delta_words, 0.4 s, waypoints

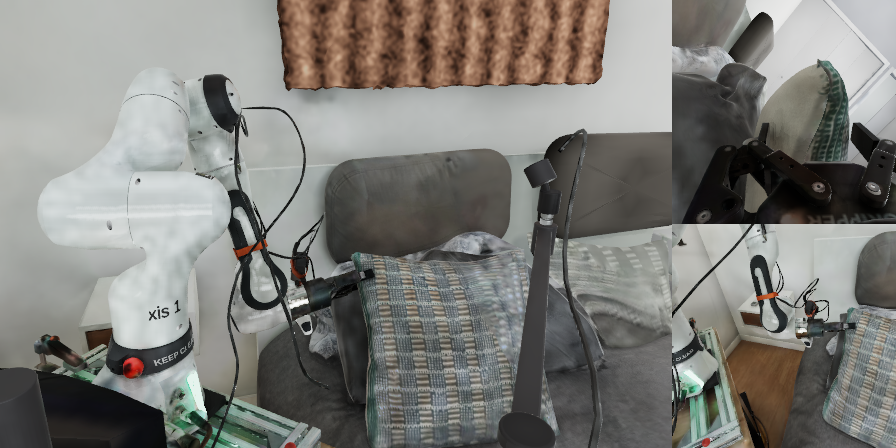R 83 521 1092, 92 -14 36, 18 -66 -73, 88. Camera 830, 0 33 94, 100 0 0

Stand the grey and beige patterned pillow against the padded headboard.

R right 16 up 3 away 8 tipnear 1 ccw 1 tipleft 2 close 1
